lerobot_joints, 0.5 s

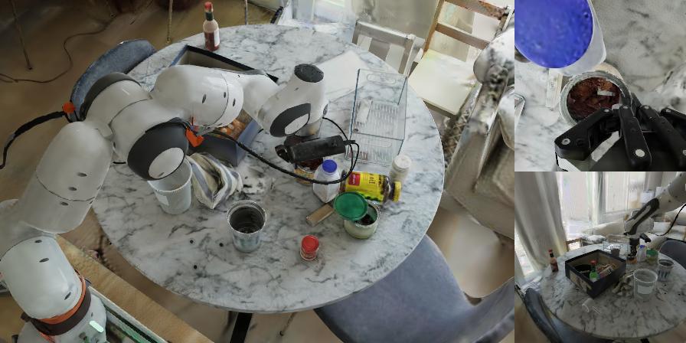R joints -20 39 2 -94 -2 133 -66, 650 -209 57, -2 0 -100, -75 67 1, 4. Camera -144 -608 1266, 48 32 -82, 56 -83 0
{"j1.pos": -19.7, "j2.pos": 39.2, "j3.pos": 2.1, "j4.pos": -93.9, "j5.pos": -1.6, "j6.pos": 132.8, "j7.pos": -66.2, "grip.pos": 5}

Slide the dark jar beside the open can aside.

{"j1.pos": -18.4, "j2.pos": 32.8, "j3.pos": 2.2, "j4.pos": -104.1, "j5.pos": -1.5, "j6.pos": 137.4, "j7.pos": -64.3, "grip.pos": 0}
